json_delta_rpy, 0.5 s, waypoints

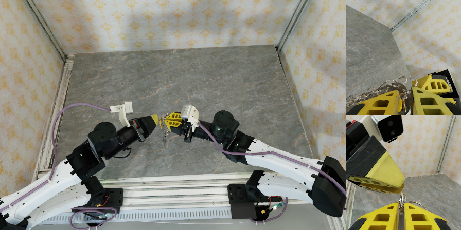R 187 15 288, 34 94 -2, 94 -33 9, 3. L 193 61 294, 64 -75 -16, -39 -49 78, 10. Camera -170 -3 975, 48 0 -88, -3 -100 -2

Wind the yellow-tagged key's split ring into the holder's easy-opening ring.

{"right": {"position": {"x": -0.2, "y": 0.0, "z": -2.7}, "rotation": {"roll": -0.3, "pitch": 0.3, "yaw": 0.2}, "grip": 0.00}, "left": {"position": {"x": -13.2, "y": 12.8, "z": 0.8}, "rotation": {"roll": -0.4, "pitch": 0.1, "yaw": 0.0}, "grip": 0.12}}
